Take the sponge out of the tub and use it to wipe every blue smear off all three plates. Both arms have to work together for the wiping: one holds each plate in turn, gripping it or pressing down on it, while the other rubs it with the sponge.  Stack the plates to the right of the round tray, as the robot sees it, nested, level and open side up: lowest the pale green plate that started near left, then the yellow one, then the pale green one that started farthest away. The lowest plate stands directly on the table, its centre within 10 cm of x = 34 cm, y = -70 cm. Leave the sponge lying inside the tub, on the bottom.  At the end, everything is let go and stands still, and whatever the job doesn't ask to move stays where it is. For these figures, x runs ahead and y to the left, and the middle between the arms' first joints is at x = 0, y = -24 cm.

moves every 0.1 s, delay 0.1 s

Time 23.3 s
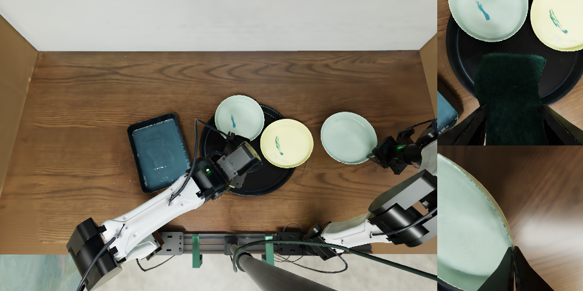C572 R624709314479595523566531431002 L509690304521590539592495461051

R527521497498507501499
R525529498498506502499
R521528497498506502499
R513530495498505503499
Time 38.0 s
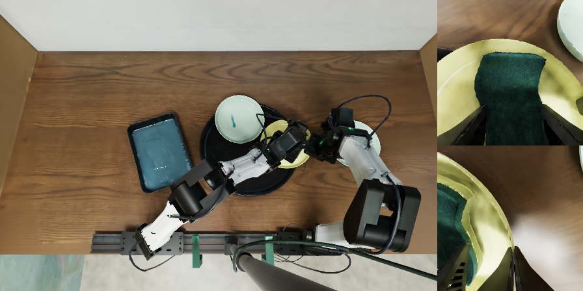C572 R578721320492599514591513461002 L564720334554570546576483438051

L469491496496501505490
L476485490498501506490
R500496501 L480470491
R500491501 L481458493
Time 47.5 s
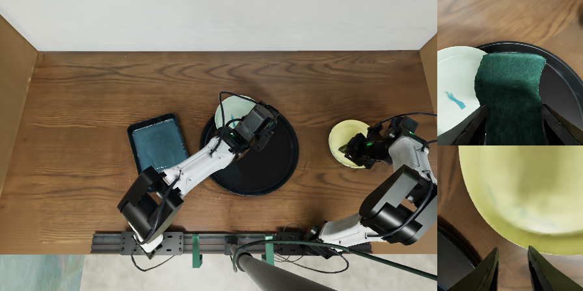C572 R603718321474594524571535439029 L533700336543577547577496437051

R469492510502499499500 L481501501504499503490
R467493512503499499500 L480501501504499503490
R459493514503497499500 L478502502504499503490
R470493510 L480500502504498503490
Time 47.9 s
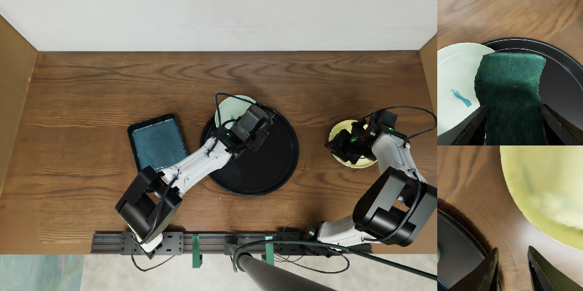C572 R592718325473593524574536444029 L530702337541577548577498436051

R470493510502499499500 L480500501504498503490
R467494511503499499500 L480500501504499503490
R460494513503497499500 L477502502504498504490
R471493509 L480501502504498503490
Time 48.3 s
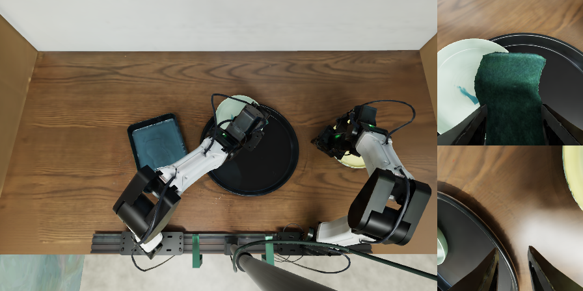C572 R580718328471592525577538449029 L526704338540578549577501436051

R472493509502499498500 L480501501504498503490
R468494511503499498500 L479501501504498503490
R461495513503497498500 L476502502504498504490
R473495509 L480501502504498503490
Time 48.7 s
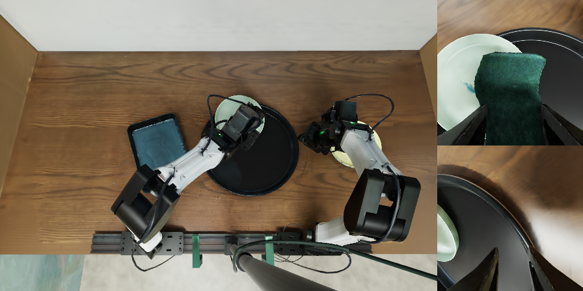C572 R569718332469592525580540455029 L523706339538578550577503437051

R474496509501500497500 L480501501504499503490
R471497512502500497500 L479501501504499503490
R465498515502498497500 L477503501504498504490
R474498513502500497500 L481501500504498503490
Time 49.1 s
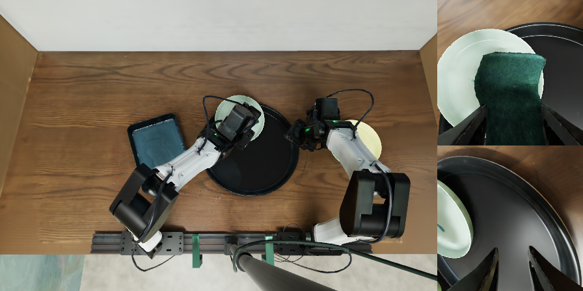C572 R557718334467591525582541460029 L519707341536578551577506437051

R479497514502501497500 L482500499504499503490
R482493517503501497500 L483499499504499503490
R482493517503500497500 L483499500503498503490
R484492517504500497500 L484499499503498503490
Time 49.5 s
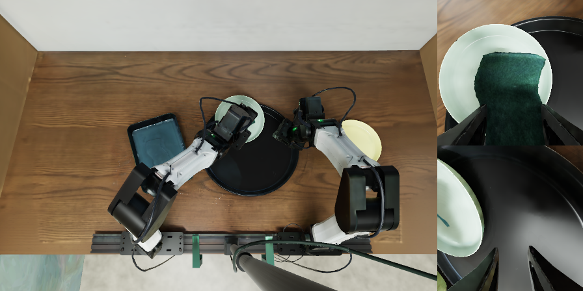C572 R548720335466591523583541462029 L517709342535578552577508436051

R487492516504501497500 L485499499503498502490
R490492516504501497500 L485499499503498502490
R491492515504501497500 L486499499503498502490
R492492515504501497500 L486499498503498502490
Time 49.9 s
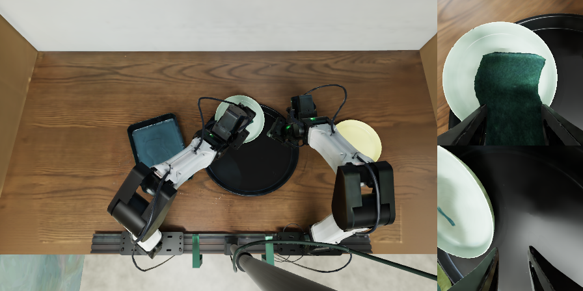C572 R545720336466591523584541464029 L516709342534578552577509436051

R491492514504501497500 L486499498503498502490
R491492515504501498500 L486499498502498502490
R493491514504501498500 L487497498502498502490
R496491513504502498500 L488497497502498502490
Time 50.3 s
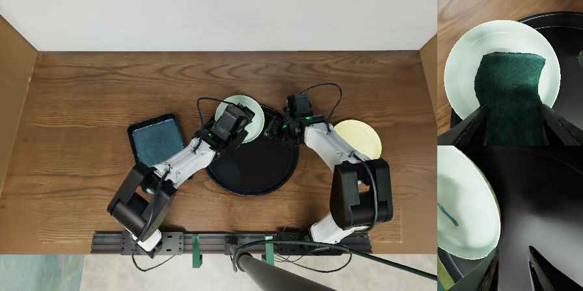C572 R542720337465591523584541465029 L515710342534578553577510436051

R498491512504502497500 L489497497502498501490
R498491512504502497500 L489497497502498501490
R498491511504502497500 L489497497502498501490
R498491511504501498500 L492497498502498501490
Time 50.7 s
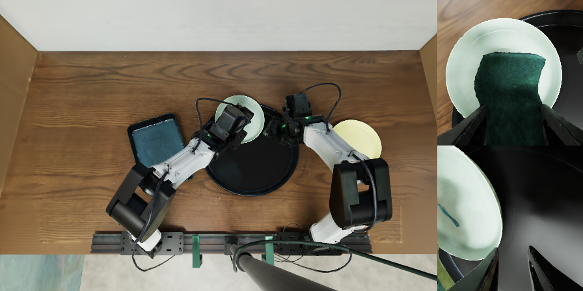C572 R542720338466591524584541465029 L513710342533578553577510437051

R499493509503501498500 L495498499
R501495506 L497500500
R500498503
hold
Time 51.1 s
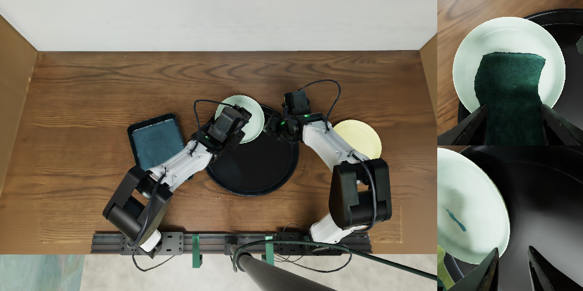C572 R541718340468591527585540465029 L512709342532577555577512438051

hold
hold
hold
R497505503
R493511507
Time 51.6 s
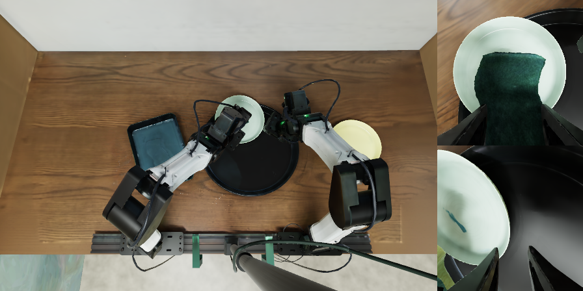C572 R541718340468591527585540465029 L512709342532577555578512438051

R492517508
R493518506498500501500
R495515504
R496509503
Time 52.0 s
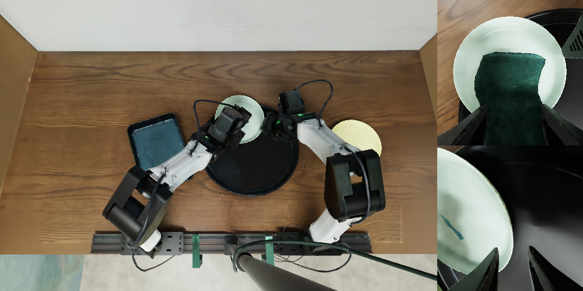C572 R539723343468591526585540465029 L512709342532577555578512438051

R496507502
R496507503
R496509502
R497510502
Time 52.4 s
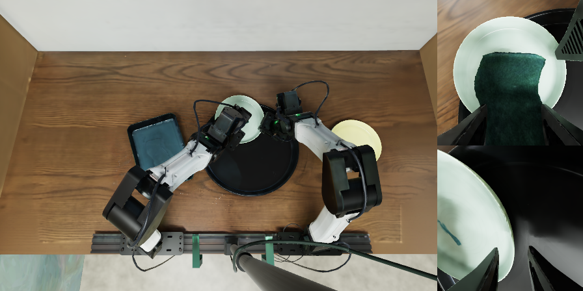C572 R538725344467591526585540465029 L512709342532577555578512438051

R497509501
R498507501
R498505500
R499503500
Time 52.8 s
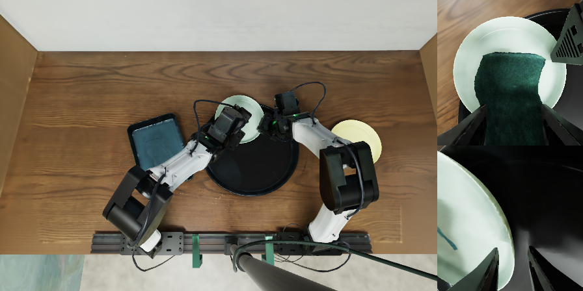C572 R537728344467591526585540465029 L512709342532577555578512438051

hold
hold
hold
R500501500500500500471 L504503508
R500501499500500500471 L508506516
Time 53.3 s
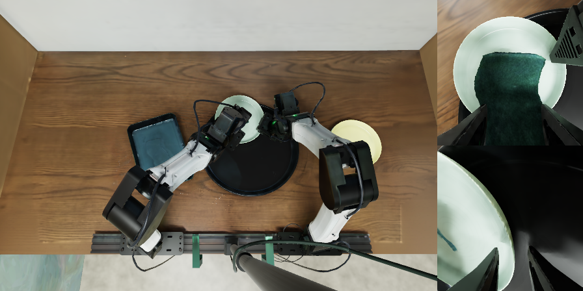C572 R537728345467591526584540465019 L512709342532577555578512438051

R500501499500500500492 L515511527
L521515537
L518511530
L516513527
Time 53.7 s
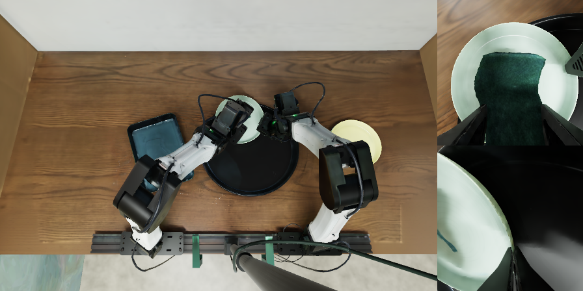C572 R537728345467591526584541465003 L514713349531578555578512439051

L516516527500501500490
L514522523
L509526515
L506526510
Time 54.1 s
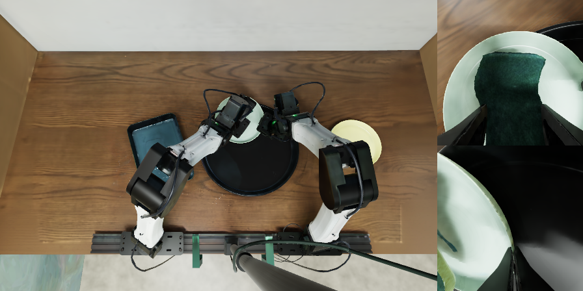C572 R537728345467591526584541465003 L517717355530577556579513440051

L505526509
L497521509497502499490
L489516510495502498490
L488511504496502498490
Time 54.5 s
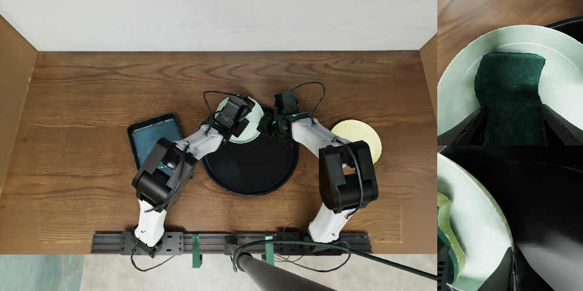C572 R537728345467591526584541465003 L516722358531577556579512440051

L491511498497502499490
L500513488498502502490
L507515480499501504490
L514515478500500506490
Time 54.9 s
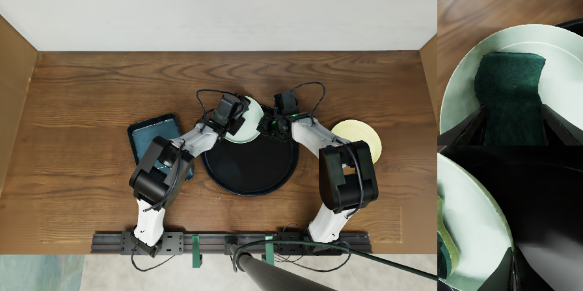C572 R537728345467591526584541465003 L514722359533576556579511439051

L520515478500500507490
L519514485499500505490
L514514494497500503490
L500512506496499501490
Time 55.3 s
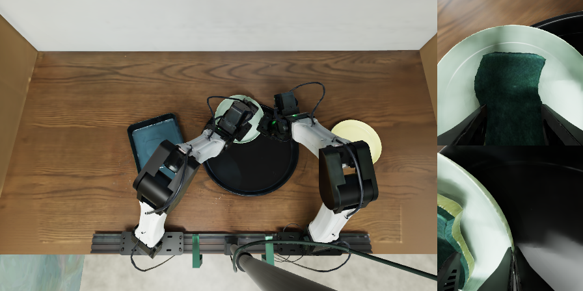C572 R537728345467591526584541465003 L519722355531575558577516438051

L493510516495499499490
L488507517495500497490
L483507517494500496490
L487510507495501498490
